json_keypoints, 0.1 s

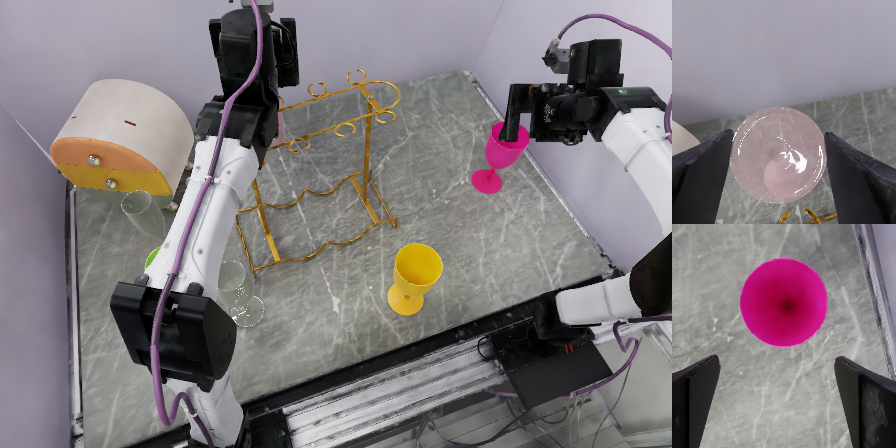R 340 -393 219, 67 -15 -72, -27 -96 -6, 91. L 515 78 389, 97 -19 -15, -20 -98 -5, 69. Camera -85 147 833, 49 -16 -86, -32 -95 0
{"right": {"points": [259.4, -375.7, 306.3, 355.3, -340.3, 222.6, 325.3, -446.6, 216.4]}, "left": {"points": [398.2, 101.7, 406.8, 505.5, 35.0, 386.5, 523.5, 121.8, 390.8]}}

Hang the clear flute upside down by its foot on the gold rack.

{"right": {"points": [261.8, -375.9, 298.0, 356.6, -344.0, 211.3, 327.1, -451.6, 211.3]}, "left": {"points": [387.1, 101.3, 406.5, 498.3, 54.5, 386.2, 508.3, 101.3, 389.0]}}
